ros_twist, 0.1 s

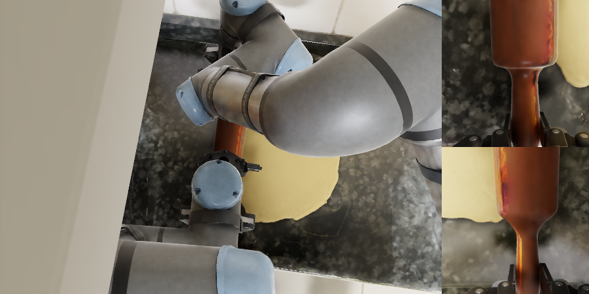R 638 -248 49, 0 0 -100, 52 85 0, 28. L 362 -84 46, 0 0 -100, -51 -86 0, 30. Camera 118 12 1336, 29 -12 -95, -39 -92 0

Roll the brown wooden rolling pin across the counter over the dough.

right_twist: {linear: {x: 0.001, y: 0.000, z: -0.009}, angular: {x: 0.00, y: 0.00, z: 0.00}}
right_gripper: {position: 0.000}
left_twist: {linear: {x: 0.001, y: -0.002, z: -0.010}, angular: {x: 0.00, y: 0.00, z: 0.00}}
left_gripper: {position: 0.001}
